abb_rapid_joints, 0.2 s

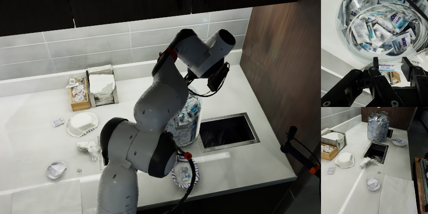R joints -36 15 -3 -86 28 100 -97, 577 -308 316, 26 35 -90, -79 61 1, 41. Camera -359 -95 1322, 63 -8 -77, -13 -99 0
MoveAbsJ [-35.5,15.4,-3.0,-86.4,28.1,100.5,-96.9], vmax, fine, tool0;
g_MoveTo 40.8;

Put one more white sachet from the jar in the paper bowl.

MoveAbsJ [-34.9,13.1,-4.0,-89.7,26.6,101.5,-97.0], vmax, fine, tool0;
g_MoveTo 2.2;
